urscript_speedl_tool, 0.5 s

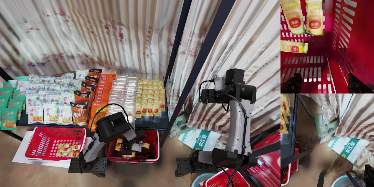R 380 663 428, -2 89 46, 100 1 1, 94. L -74 1100 269, -17 98 -9, -2 -10 -100, 56. Camera 1415, 2 83 56, 100 -2 0

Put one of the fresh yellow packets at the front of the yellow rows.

speedl(in_tool([0.000, 0.000, 0.000, 0.00, 0.00, 0.00]), a=5) # right
rq_move(0) # right
speedl(in_tool([0.039, -0.009, 0.120, -0.01, 0.12, 0.08]), a=5) # left
rq_move(102) # left
